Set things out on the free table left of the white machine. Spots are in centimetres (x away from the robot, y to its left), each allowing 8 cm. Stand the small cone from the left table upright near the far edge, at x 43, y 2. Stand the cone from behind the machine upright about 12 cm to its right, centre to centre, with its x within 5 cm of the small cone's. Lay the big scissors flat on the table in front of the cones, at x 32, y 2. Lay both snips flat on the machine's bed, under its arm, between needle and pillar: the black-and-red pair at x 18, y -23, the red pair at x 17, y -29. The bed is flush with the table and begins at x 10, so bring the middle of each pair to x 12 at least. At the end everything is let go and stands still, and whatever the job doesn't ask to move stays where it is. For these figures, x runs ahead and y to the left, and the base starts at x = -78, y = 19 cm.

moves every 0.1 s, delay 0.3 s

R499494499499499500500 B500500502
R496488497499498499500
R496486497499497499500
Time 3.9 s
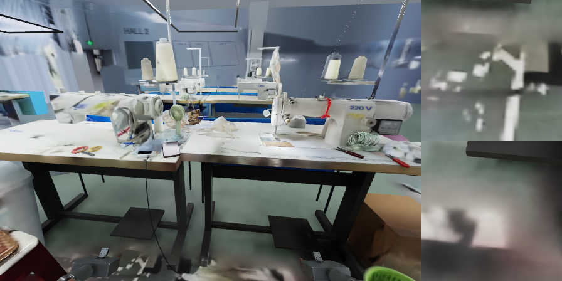C522 R615701384499567574600501501072e620655252 L384699386498567575600503499072e380655254 E500521

R496486497499497499500
R496485498500497499500
R496486497500497499500
R497486497499497499500
R496486498
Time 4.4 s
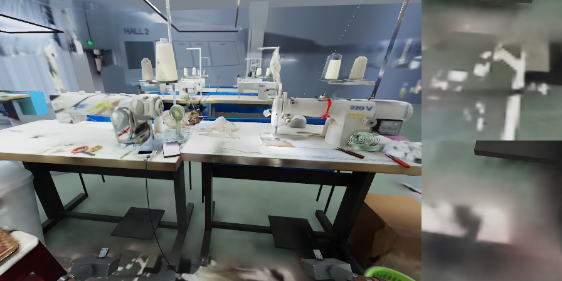C522 R613695382496569572600500505072e621655253 L384699386498567575600503499072e380655254 E500521

R496486498499498499500
R496486497499497499500
R496485498499497499500
R496486498499497499495 L499495497
R496486498500497499495 L499490493499500500500
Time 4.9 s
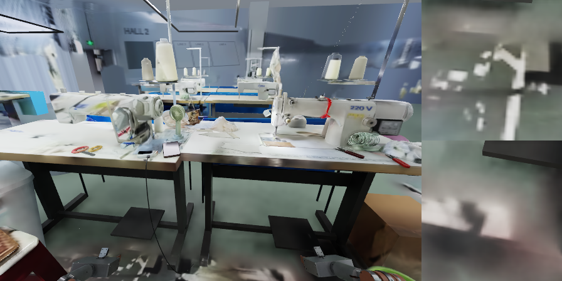C522 R612688380494571570600499509072e624655254 L384699386498567574600503499072e380655253 E500521

R497486497499497499500 L499489492
R496486497 L499490493499500500500
R496485498500497499500 L498490492498500500500
R496486497499497499500 L499489492
R497486498499497499500 L499489493499500500500
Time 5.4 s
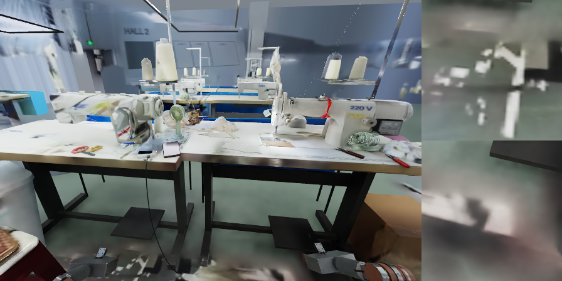C522 R610681378492573568599498514069e627654257 L384695383498568573600503500072e379655252 E500521

R496486498 L499490492
R496486498499498499500 L499489493499500500500
R496486497499497499500 L499490492498500499500
R497485498500497500500 L499488492
R496486497499497499500 L498488492498500500500
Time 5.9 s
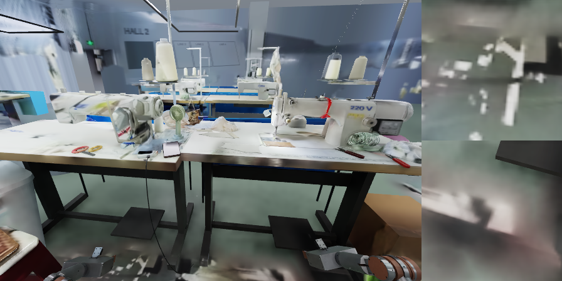C522 R608674376490575565598497518069e630653260 L383690379498570571600503500072e377654250 E500521

R496486498499497499500 L499489492
R496485498499497499500 L499488493
R497486497 L499488492499500500500
R496486498500498499500 L499489492
R496487498499497499494 L499489493498500500500
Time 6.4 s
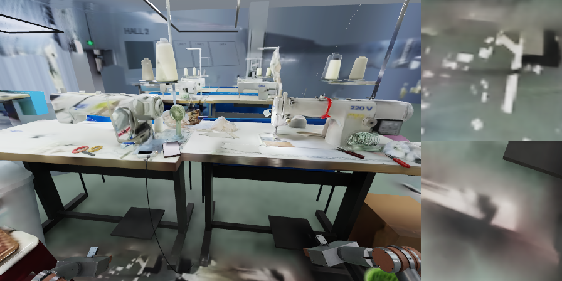C522 R607667375488577563597496524069e633652265 L382684374499572570600502500072e375654250 E500521

R497486498499497499494 L499490492
R497485498499497499500 L499488492
R496486497 L498488492499500500500
R496486498500498499500 L498489492498500500500
R496486497499497499500e518489514 L499488492
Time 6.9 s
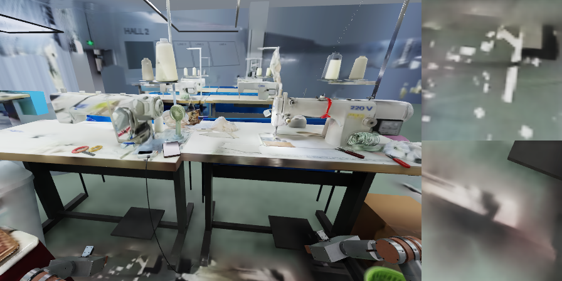C522 R605660373486578560596496528064e636649270 L382678370498574568600502501072e383653251 E500521

R496485498499497499500e517483508 L508492487497499495500e646472536
R498486498499497498500 L514494484496500494500e572467516
R496485496499497500500 L505488490498499497500
R497485496499497500500 L499487492
R497486496499497499500 L498487492
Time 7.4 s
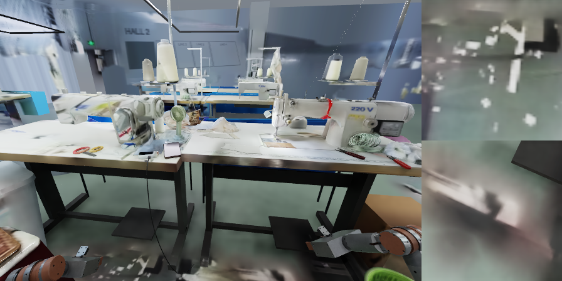C522 R604656372484579559595495532064e641647275 L382676364500576565600501499072e419652257 E500521

R496485496499498499500 L499487491498500500500
R496485496498498499500 L499488491
R497485497499497499500 L499487492499500500500
R497485497499497499500e508476498 L498487491498500500500
R496486496499497499500e508477500 L498488492
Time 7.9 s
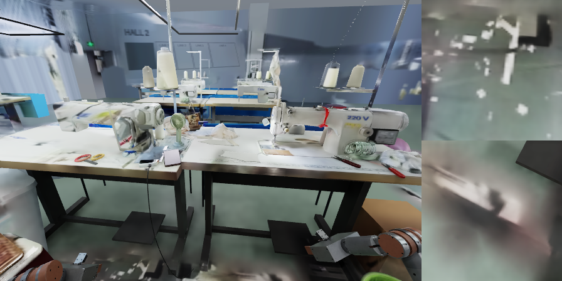C522 R600660365483581556593495536064e638648269 L377680357500577563600501499072e420651251 E500521

R496486496499497499494 L499488492499500500500
R497486496498498499494 L499488491498500500500
R497485496499498499500 L499487491
R496485496499497499500 L499487492498499499500
R496485496498497499500 L498487491
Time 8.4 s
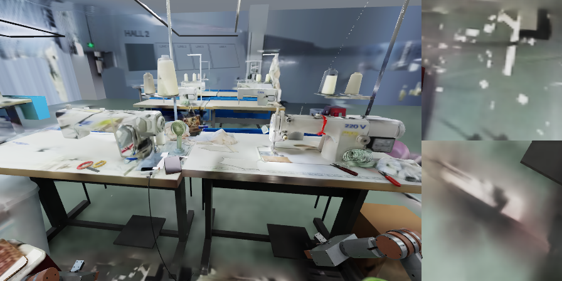C522 R606665367481583553592495540059e648650272 L384687356499579561600501499072e427654251 E500521

R497485497499497499500 L498487492498500500500
R497485497499497499500 L499487491
R497487496e508477500 L499487492
R496486496499498499500e508477501 L499488491498500500500
R497486496498497499500 L499488492497500500500
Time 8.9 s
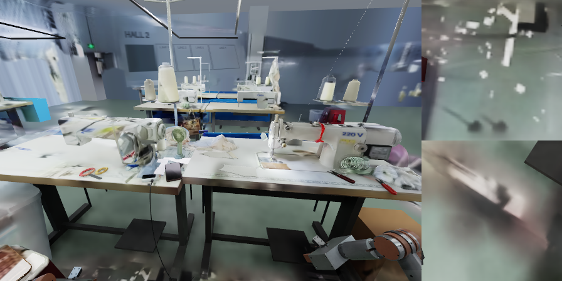C522 R602668365480584550589494545059e646650271 L381691349499581558600501500072e424655246 E500521

R496485497499497499500 L498487492
R497485497499497499500 L498487492498500500500
R496486495498497499500 L499487491497500500500
R496486496499497499500 L499486492498500500500
R496485496499497499500 L499487492498500500500
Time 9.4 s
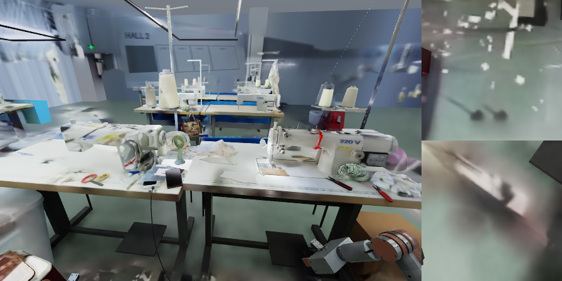C522 R599666362479585548587495548059e646645270 L379690346500583556600500499072e421650244 E500521

R497486496 L499488492498500500500
R497486497499498499494 L499487493497500500490
R497486496499497499494e508478503 L498487492497500500490
R497485496499497499500e509478503 L498486493498500500495
R497485496498497499500 L499487492497500500500
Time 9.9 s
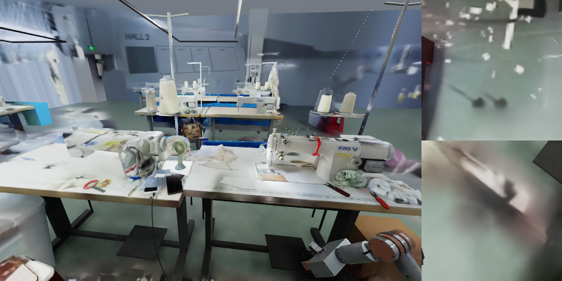C521 R599663357478587545585495552056e648640267 L380688340501586552600500499067e422646240 E500521

R496485496498497500500 L499487492497500500500
R497485497499497499500 L499486493497500500500
R497486497 L499486493
R497486496499498499500 L498487493498500500500
R497486496498497499500e506480503 L498488492497500500492
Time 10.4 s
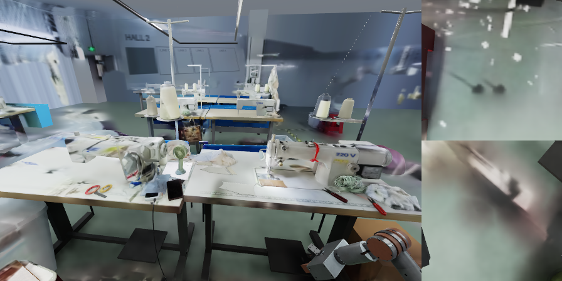C521 R595668359477588541582495556054e648642272 L378694339501588547600500499063e420650243 E500521

R497486496499497499500 L499487493497500500492
R497485496499497499500 L499486493497500500500
R496486496499497499500 L499486493497500500500
R496485497499497499500 L499486493497500500500
R497486496 L498486493497500500500
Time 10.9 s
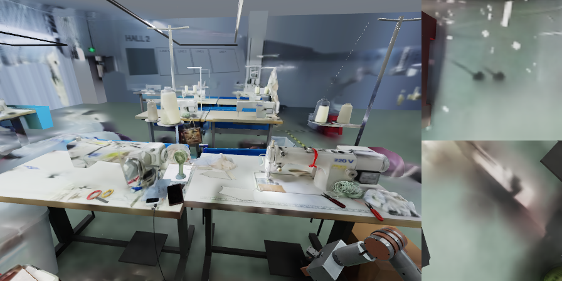C522 R596674358476589538580495560054e651646274 L379701334501590543600499500057e422655241 E500521

R497486496499498500500 L498486493497500500500
R497486496498497499500e507479505 L499487493
R497486496498497499494e507478506 L499487493498500500491
R498485497499498499494 L499487493497500500491
R497486496499498499500 L499487493497500500500
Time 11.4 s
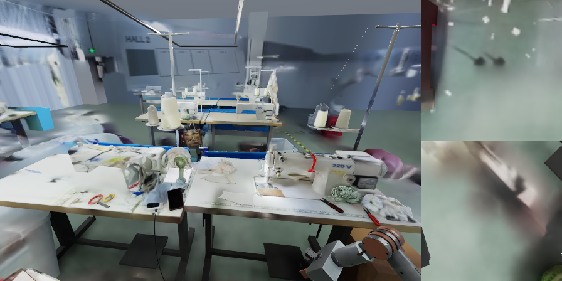C522 R593672355476590535577496564054e651642274 L378699330501592538600500500056e420652241 E500521

R496486496499497499500 L499487493497500500500e494486497
R497486496499497499500 L499486493497500500500e493486497
R497485496499497499500 L498486492497500500500
R497485496499497499500 L498486493497499500500
R497486497499498499500 L499487493497499500500
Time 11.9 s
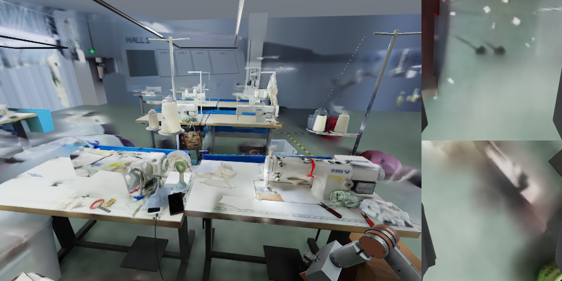C521 R591673352476592532574496567049e651642275 L376701325501595532600499499049e419652240 E500521

R497486497499498499500e506483508 L499487493497500500491
R497486497499497500500e507480506 L501487495498500500491
R498486496498497499500 L499486493497500500500
R497486496498497499500 L499487493
R496485496 L499486493498500500500
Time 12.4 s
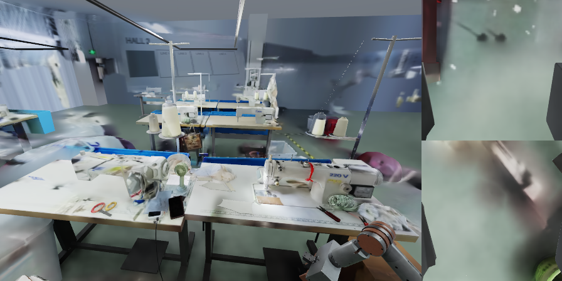C522 R590672351475593528571497571049e653640278 L376701322500596527600500500042e423652243 E500521

R497486496499498499500 L499487492497500500500
R497486496499497499500 L498486493497500500500e491488497
R497486497499497499500 L499487493497500500500e504490509
R498487496499498499494e505483508 L498487493497500500491
R497487497499498499494e506481506 L499487494498500500491
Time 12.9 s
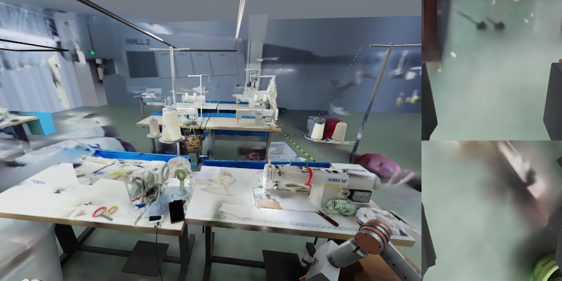C521 R587669350475594525567498574049e651636281 L374699317500598522600499501041e421649244 E500521

R498485496498497499500 L499486493497500500500
R497485496499497499500 L499487492497500500500
R497486496499497499500 L499487493497500500500e491488494
R497486496499497499500 L499487493497500500500e504490508
R497486497499498499500e502482505 L499486495498500501500e501486500
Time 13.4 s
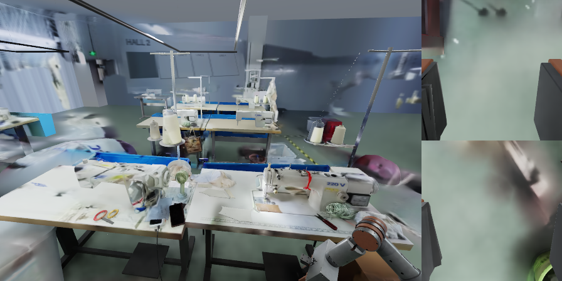C522 R586672347475594521564500577045e653638282 L375702313501599517600499500034e422652245 E500521

R497486497499498499500 L499486493497500501500
R498488497499498499500 L499489494
R498489497499498500500 L499490495498500500500
R499494498 L500494496
L500498500
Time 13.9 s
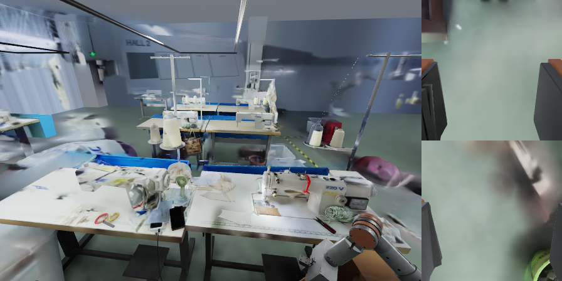C522 R585673344476595519563500578045e651639282 L373703313500599512600500497034e420654249 E500521

hold
hold
E500646
E500646
E500603
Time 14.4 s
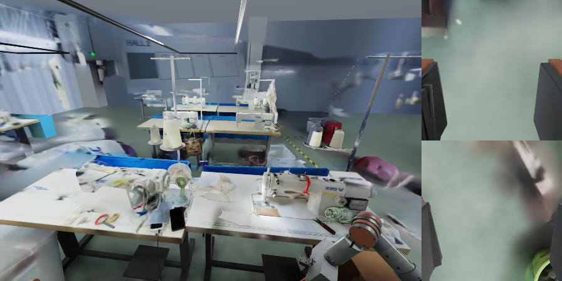C522 R584673344476595518562501579044e651639283 L373704313500600510600500498034e421655250 E500527

E500533
hold
hold
hold
L498500499e498500499
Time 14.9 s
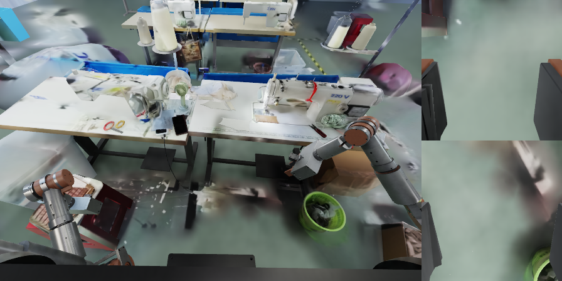C550 R586659342475595518561501579044e653625282 L374689309500600510600500499034e423641246 E500550

L492502496500497501500e494501495
L483504491499494502500e486503489
L475505486499492502500e480504485
L467506481500490503500e474504479
L460506477500488504500e469504473
L454505473500486505500e463502470
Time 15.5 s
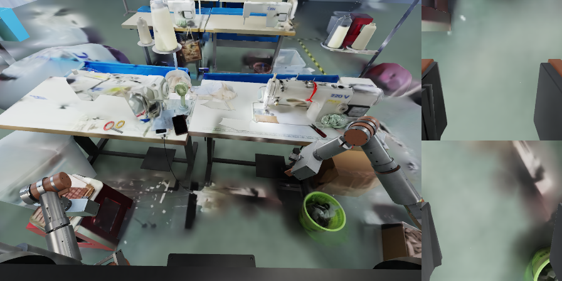C550 R586659342476595518561501579044e653625282 L369691306498600510600502506034e417642242 E500550

L449502471500485506500e458499466
L445498468500484506500e452495463
L442494468501483506500e449490461
L440489468502483506500e446485460
L441484470502483505500e444478460
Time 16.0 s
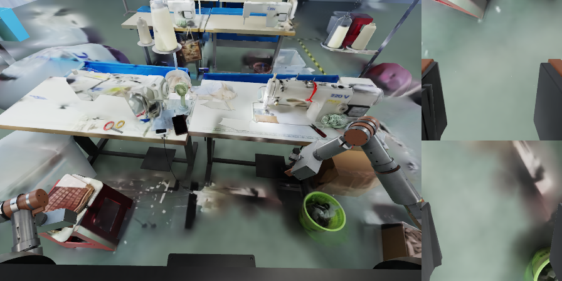C550 R586659342476595518561501579044e653625282 L344693293487599509594510534034e398641226 E500550

L443479472503483505500e443472461
L445475476504484505500e444465462
L449472479504485504500e443459465
L455471484504485503500e445455471
L460469490504485503500e446450476
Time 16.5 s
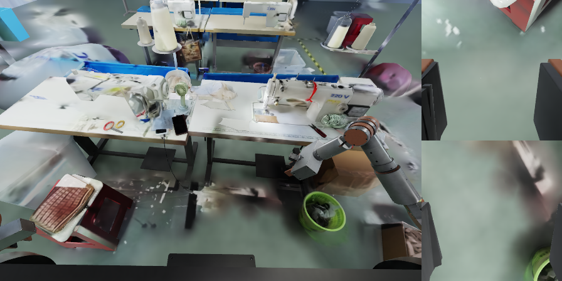C550 R586659342476595518561501580044e653625282 L314685279475597509576513563034e369629207 E500550

L467469495503486502500e449448483
L474470499503487500500e452446489
L480472503504488498500e456445494
L487475505503489497500e460446499
L493479507502489497500e465450505
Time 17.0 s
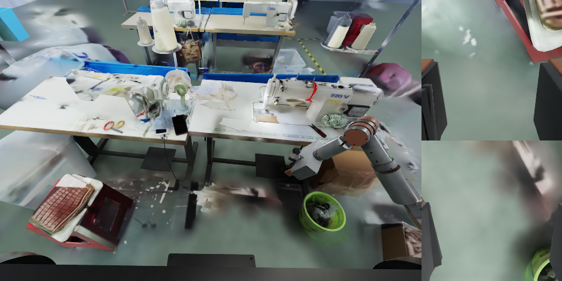C550 R586659342476595518561501580044e653625282 L294669276471595509554509584034e342605196 E500550

L498484509501489497500e469454510
L502487509500490496500e472456513
L506491509500491495500e476461515
L508494508500491496500e481467515
L509495506499492496500e484471515
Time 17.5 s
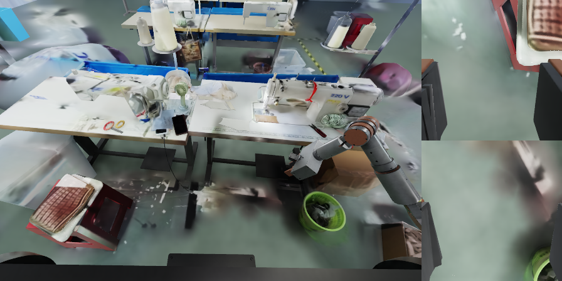C550 R586659342476595518561501580044e653625282 L292659280476597508535501594033e323580198 E500550

L509497505499493496500e487476515
L508499504499494497500e490482512
L506499502499496498500e493488509
L503499502e496493506
Le498497502
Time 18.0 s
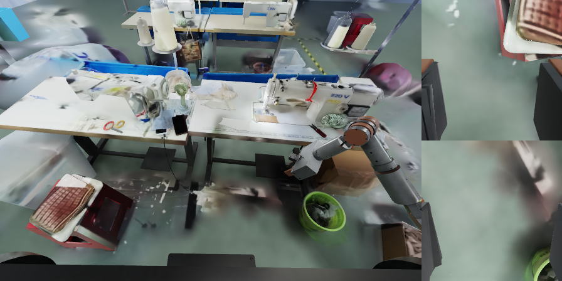C550 R586659342476595518561501580044e653625282 L297657284482598504520500598033e315566205 E500550

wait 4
B505498498
B510496496
B514494494
B517493494
B518493493
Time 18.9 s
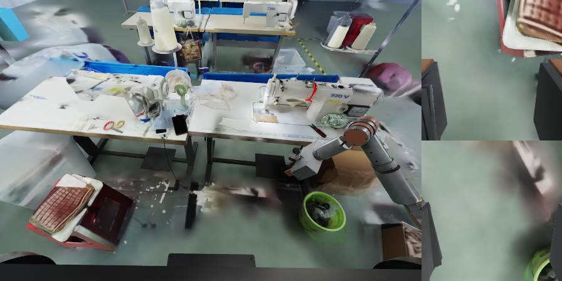C550 R586659343476595518561501580044e654625283 L297657284483599503519500598033e314563209 E500550

B518493493
B518493493
B518493493
B518492493
B518492493
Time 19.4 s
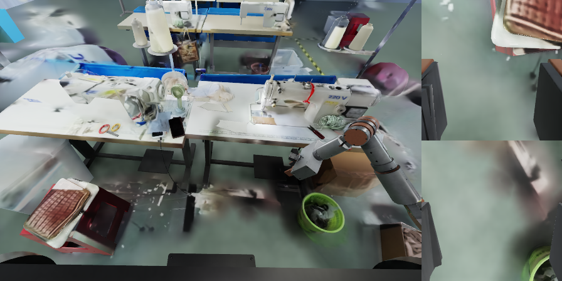C551 R585660340476595518561501579044e652626280 L296659283483599503519500598033e313565206 E500550

B518492493
B518493493
B518493493
B518493493
B518493492
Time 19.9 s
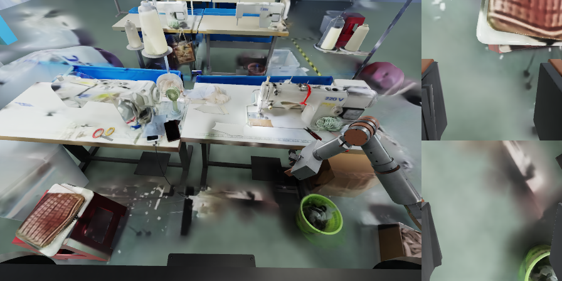C551 R587661343475595517560501580044e655627283 L299660281483599503517500598033e317566204 E500550

B518492492
B519492492
B519492493
B519493493
B518493493
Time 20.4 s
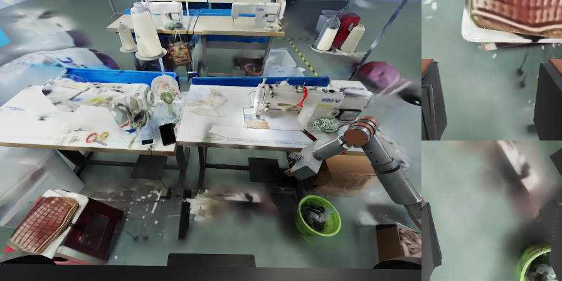C550 R586662344476595518561501579044e653628283 L297661288483599504520500598033e313567211 E500550

B518493493
B518493493
B518493493
B518493493
B518492493
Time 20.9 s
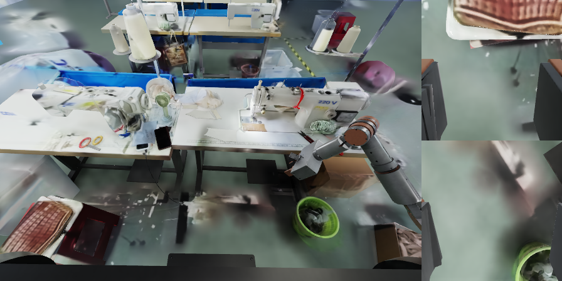C551 R586664339476595518562501579044e653630278 L297663285483599504520500598033e312569208 E500550

B518492492
B518492492
B519493492
B519493493
B519493493
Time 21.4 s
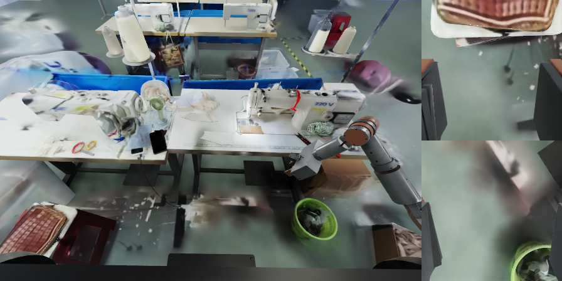C551 R588662342476595518561501579044e655628282 L299660285483599503519500598033e315566208 E500550

B518493493
B518493493
B518493493
B518492493
B518492493
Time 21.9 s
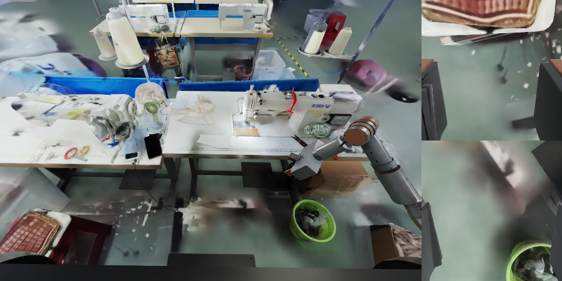C550 R586660341476595518562501579044e653626281 L297658287483599504520500598033e312565210 E500550

B518492492
B518493492
B518493492
B518493493
B518493493
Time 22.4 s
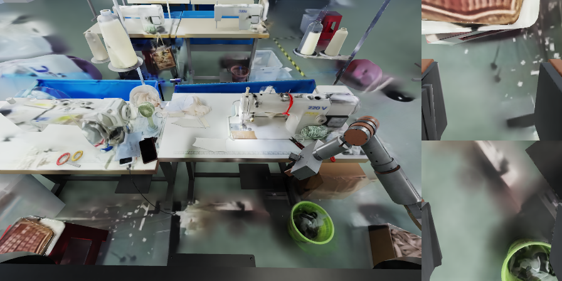C551 R584661342475595517560501580044e652627283 L296660281483599503518500598033e313566204 E500550

B519493493
B519493493
B519493493
B518492493
B518492493
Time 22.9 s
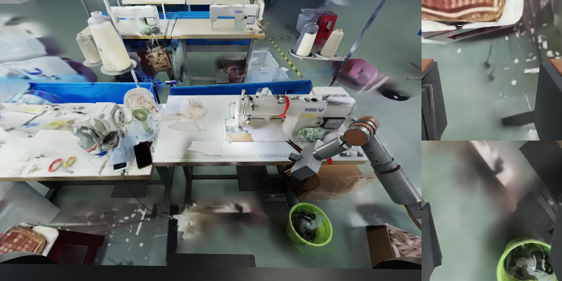C551 R586661340475595517560501580044e654627281 L298659280483599503518500598033e315565204 E500550

B518492492
B518493492
B518493493
B519493493
B519493493
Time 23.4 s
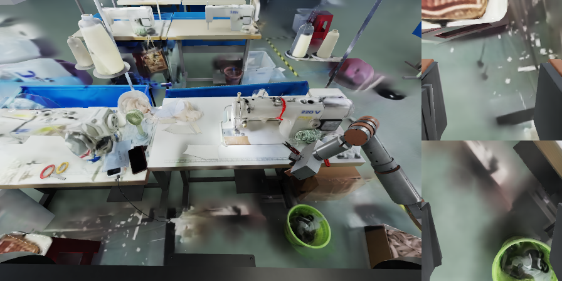C551 R590659346475595517560501580044e658625286 L302658285483599503518500598033e319564208 E500550

B519493493
B518493493
B518493492
B518493492
B518493493
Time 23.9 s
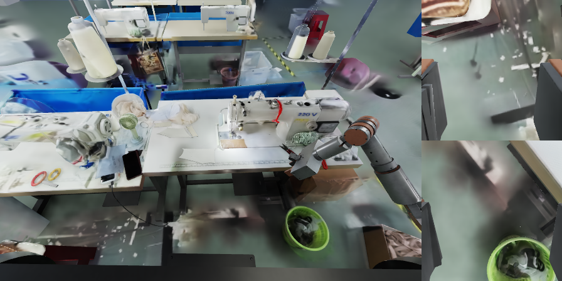C551 R585661342475595517560501580044e653627282 L297659282483599503518500598033e314565205 E500550

B518492493
B518492493
B518492493
B518493493
B519493493
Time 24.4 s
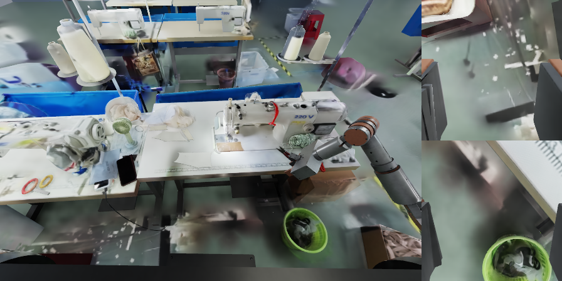C551 R584662340475595517560501580044e651629280 L296661280483599503518500598033e312567204 E500550

B519493492
B519493492
B518493492
B518493493
B518493493
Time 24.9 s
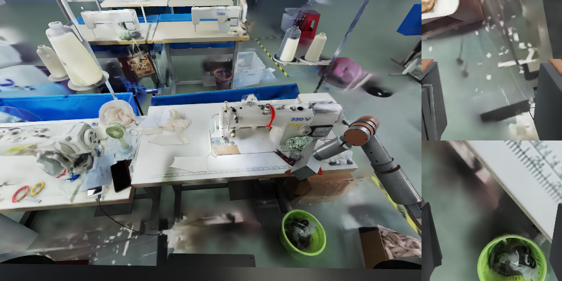C551 R588661339476595518561501580044e656627279 L300659281483599503519500598033e316565204 E500550

B518493493
B518493493
B518493493
B518493493
B518493493
